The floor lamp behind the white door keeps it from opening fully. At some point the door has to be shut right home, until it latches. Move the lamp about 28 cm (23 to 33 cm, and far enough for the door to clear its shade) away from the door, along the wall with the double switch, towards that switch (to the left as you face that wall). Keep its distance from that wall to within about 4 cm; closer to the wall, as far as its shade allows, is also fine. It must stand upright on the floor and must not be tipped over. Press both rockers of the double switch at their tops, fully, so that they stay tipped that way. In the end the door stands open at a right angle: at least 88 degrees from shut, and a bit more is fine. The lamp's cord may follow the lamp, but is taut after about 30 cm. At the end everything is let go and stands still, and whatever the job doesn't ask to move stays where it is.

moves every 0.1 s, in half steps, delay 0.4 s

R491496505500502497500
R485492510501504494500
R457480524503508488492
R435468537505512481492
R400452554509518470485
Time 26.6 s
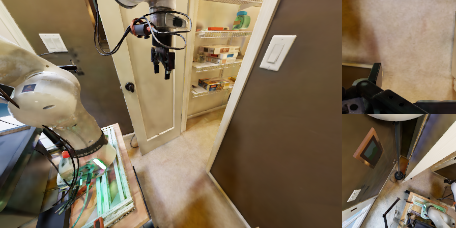C536 R490539372492600499444496583085e394455309

R375440564510522461492
R355434569512526454483
R347432568514530450491
R346432564514530450483
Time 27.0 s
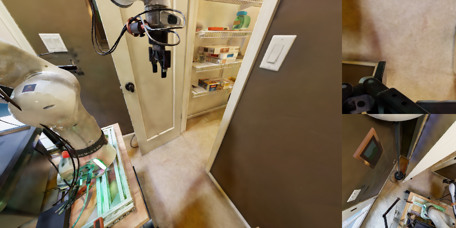C536 R486537376496600499446499584076e390457308

R349434561514532450491
R351434560514532453482
R352434561512532454490
R353428566512532454482
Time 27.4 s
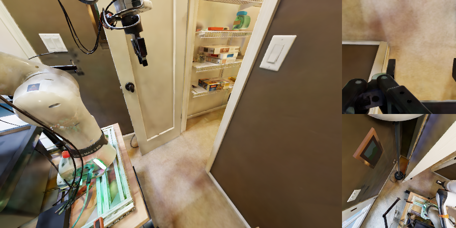C536 R466527389516599503456505590058e374467299

R353426569512532457491
R352424571510532458482
R355424575510532458491
R357422578510534458482
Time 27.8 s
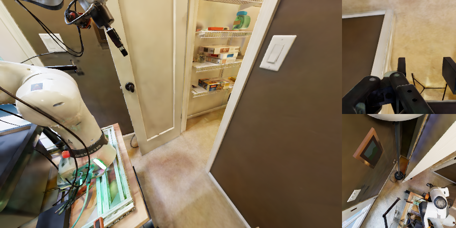C536 R445518399541591505471508596039e360481293

R360422581509534457491
R368422587507532461485
R375420594506530462493
R389422608504526469491
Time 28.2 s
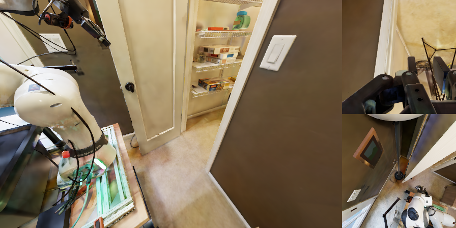C536 R422508410561579504486506599019e352490297

R401424622503522475500
R422430636500516484500
R438434647499512493500
R470444639499508498500
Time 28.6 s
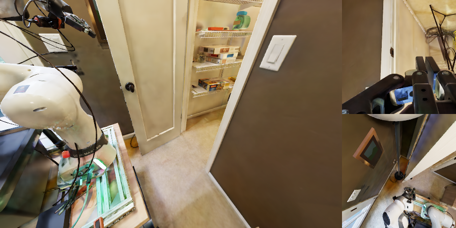C536 R402499423575566499499501600003e346495313

R493452626499504506500
R528464600499502508500
R551474577500502510500
R566482560500500510500
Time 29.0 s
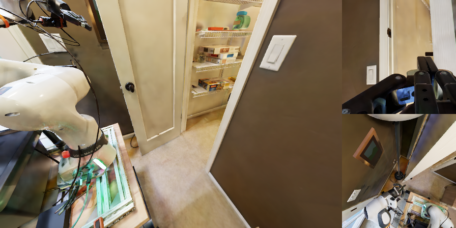C536 R391491442582556495506500600000e345497337

R571490554500498510500
R557494546499494508500
R541498539498494507500
R520500528498492507500
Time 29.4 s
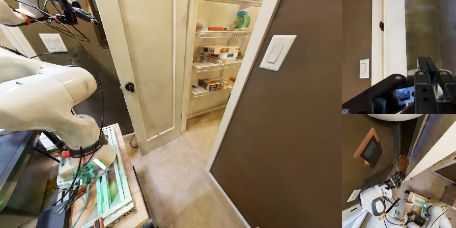C536 R397487458583555492510500600000e352495355

R503500520499492506500
R495500517499492506500
R493500513499492506500
R493500513498494507500
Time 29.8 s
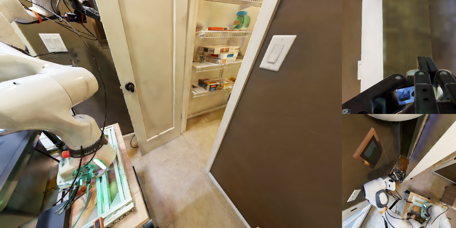C536 R407486462582557491511500599000e356493360

R494500512498494507500
R496500511499494506500
R499498508
R502498506
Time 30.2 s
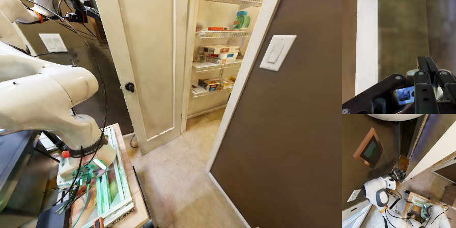C536 R408486463582557491511499599000e356493361

hold
hold
hold
hold
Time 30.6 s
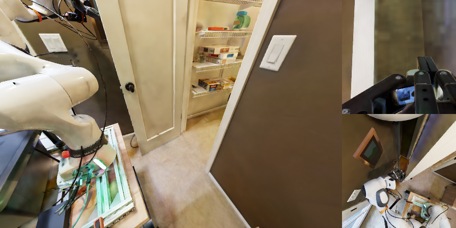C536 R407486464581559493508500600000e357492361

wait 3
R505500493
R510500490
R521500478
R532500469
R538500455
R539500443
R543500432499498498500
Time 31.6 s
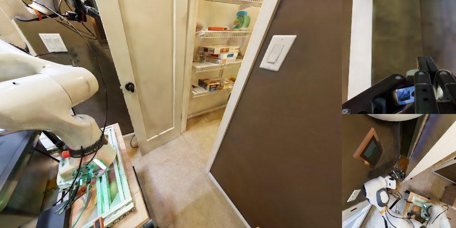C536 R408486465580559494507500600000e357491360

R547500424499496498500
R562500405498494497500
R578500389498494497500
R600500372498492497500
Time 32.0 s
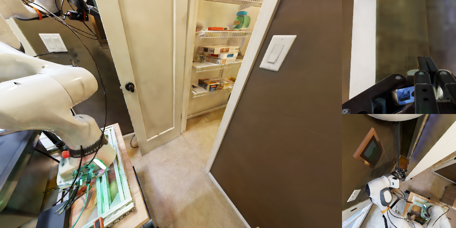C536 R412486462580560494507500600000e356490357

R616502359498492497500
R634504350498490497500
R646506346496490498500
R657508350496488498500
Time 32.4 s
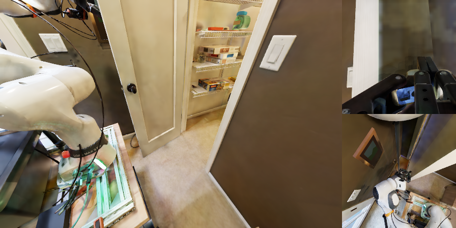C536 R419485454579562498503499600000e352489346

R660508355497488500500
R662510366499486498500
R661512375497486500500
R662512386497486500500
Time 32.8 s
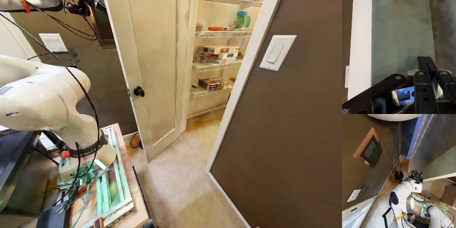C536 R436484438577563503497499600000e349487331

R661514397497484500500
R664516411497484502500
R665518425495482504500
R669518440497482505500
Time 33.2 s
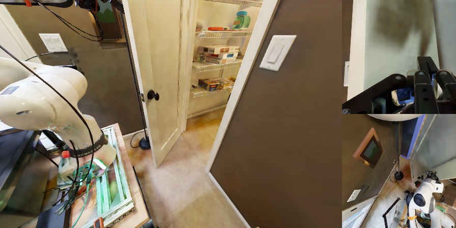C536 R460484422576564508490499600000e351485321

R672518450497482505500
R679516462495482507500
R683516470495484507500
R686514480495484507500
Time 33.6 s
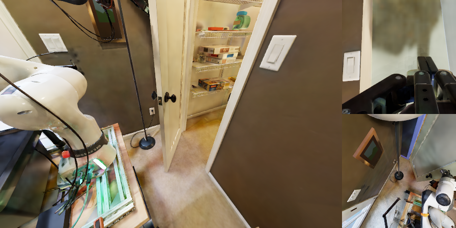C536 R485483409575564513483499599000e356479320

R687510492495484507500
R689506506495482507500
R689504516495482507500
R684504525495482507500
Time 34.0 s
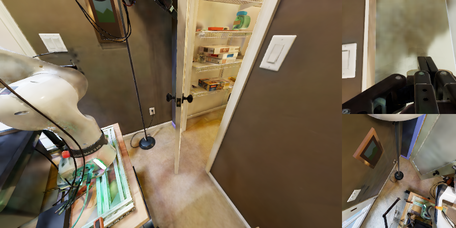C536 R510484403573566519475499597000e369467322

R679504532495484507500
R665504537497484505500
R653502542495484504500
R636500543497486502500
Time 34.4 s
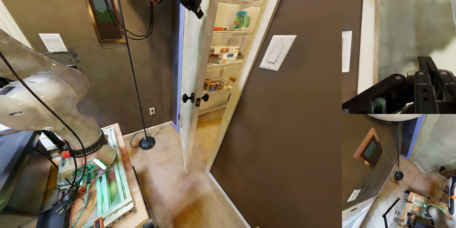C536 R536485402569568524468499595000e391455327

R623498543496488501500
R606498541496488501500
R591500537494490502500
R575502533494490502500
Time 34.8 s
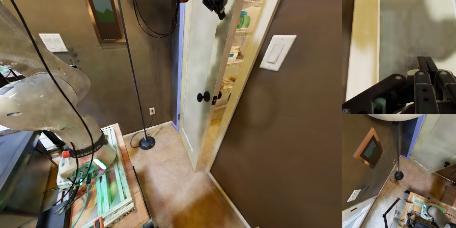C536 R559485406566570528462499593000e414451330

R560502531492492503500
R546502530494494505500
R538502529494494505500
R531504526492494503500
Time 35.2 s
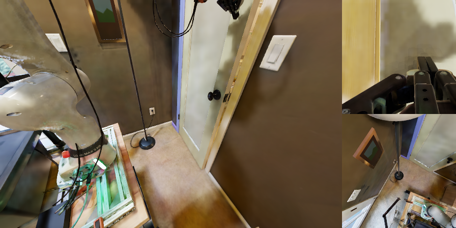C536 R575485411565570531458498591000e431452332

R526506526492494503500
R520508522492496503500
R517508522492496503500
R511506520492496503500
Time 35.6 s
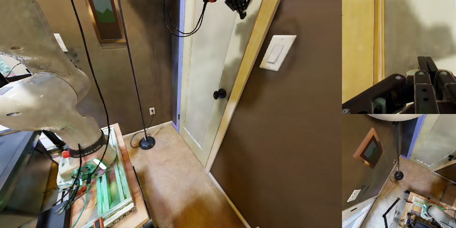C536 R584485414564570533456498590000e441455334

R511506520496496501500
R511506520
R512506518
R512506518
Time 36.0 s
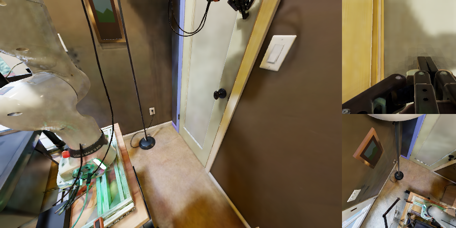C536 R587485415562571532456498590000e445456334

R511506520
R511506520
R512506518
R512506518
R511506520
R511506520
R512506518
R512506518
R510504515
R507504512
R504502505
R500500497
R486498496
R472498494
R434496491
R393496488
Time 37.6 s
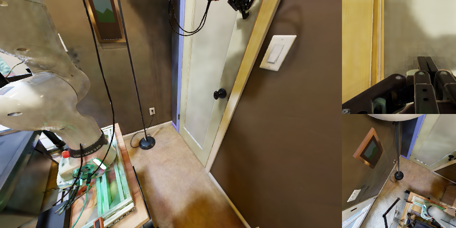C536 R586485415562572532455499589000e445456334

R345498488496492498500
R310498490496488498500
R289502499496480498514
R283504504496474498508
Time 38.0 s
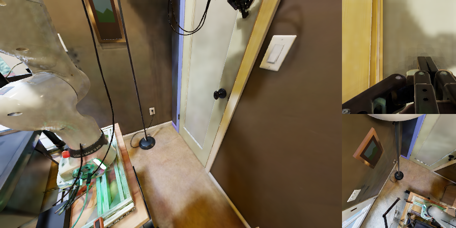C536 R585484415562572533455498589000e443455334

R285508510498468497512
R292508515499464496500
R297510518501460494513
R301510523502458496508
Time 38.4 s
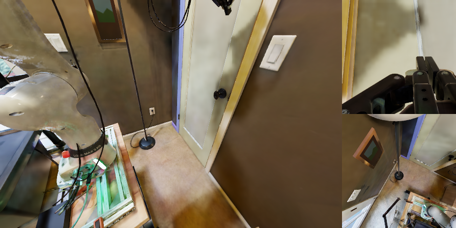C536 R563480419559571538448497585007e426452332

R302510524502458496513
R303510526500458497506
R303510526500456497512
R303510526500456500507
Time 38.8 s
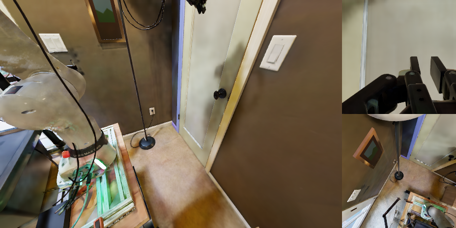C536 R535478426552570549433498574018e406451326

R303510526500454500513
R305508525501454502509
R306508526501454502513
R309508527501454502507
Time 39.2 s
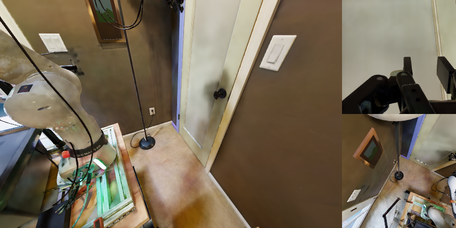C536 R509476434543567561419499558030e395454317

R314510530500454500512
R318510538500454500505
R326512551500456500508
R334514561500458500500
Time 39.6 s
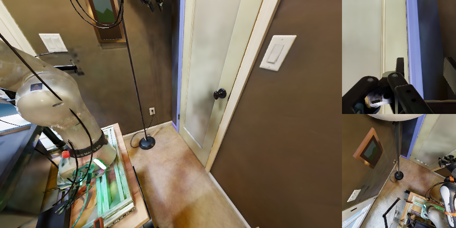C536 R481474442529566570408499539045e389457307

R346514579501458502506
R357508596503460500500
R373504616504462502500
R385504632504464502500
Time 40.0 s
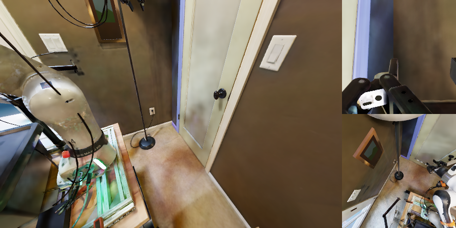C536 R455473450514564575402500518055e390458301

R404504627504468502500
R418504619504472502500
R441502590504480502500
R454500565502484503500
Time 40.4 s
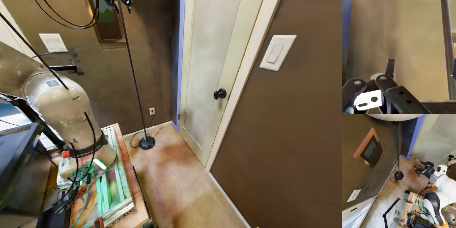C536 R434474463500563577400501499059e394456304

R470498536501490502500
R479498519503492500500
R485498507
R488502502
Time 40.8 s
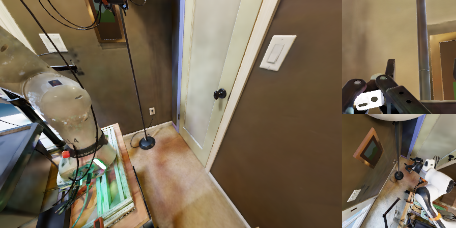C536 R423475478491562578401500488059e401452314

R489502499
R489502499
R490504497
R496504498
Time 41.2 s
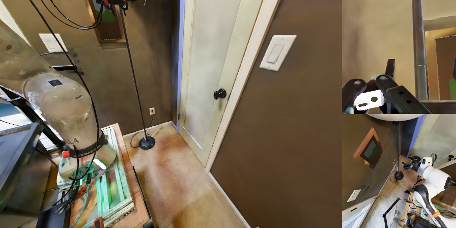C536 R421474482488562578401500485059e404452318

R500504497
R503506498
R502506496
R500504497
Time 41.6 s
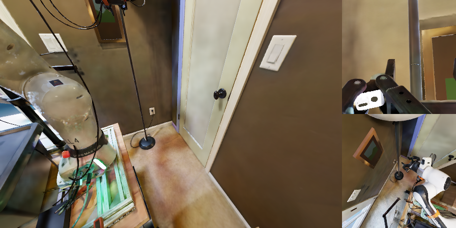C536 R419474482487561578401500484059e404452318

hold
hold
hold
hold
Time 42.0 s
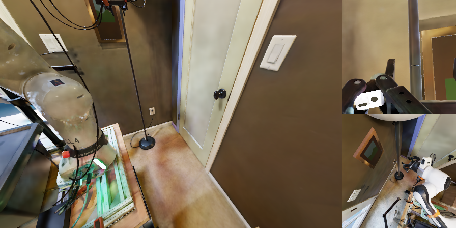C536 R420475482487561578401500483059e404452318

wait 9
R499500508
R498500520
R493500546
R490500574
R488498601
R492496621
R496494621
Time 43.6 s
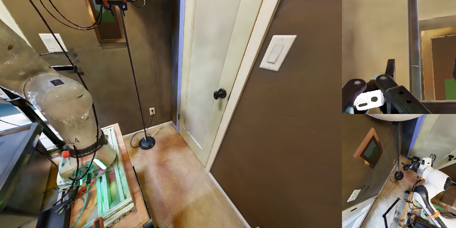C536 R419475482487561578401500483059e404452318

R498492617
R502490596
R504488576
R508486552500502503460
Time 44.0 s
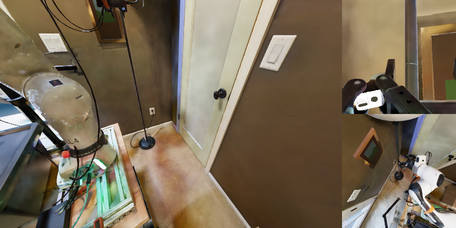C536 R416476492488562578401502483059e408451326

R507486535500504503460
R509486524500504503460
R508490517500504503460
R510492515498502501462
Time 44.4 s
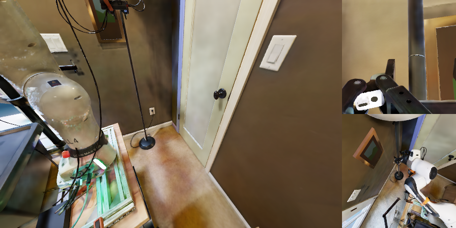C536 R415477503487562578402501482058e414452336

R508494514498502501471
R500494513498500501481
R497494510498500501481
R499494506498500501481
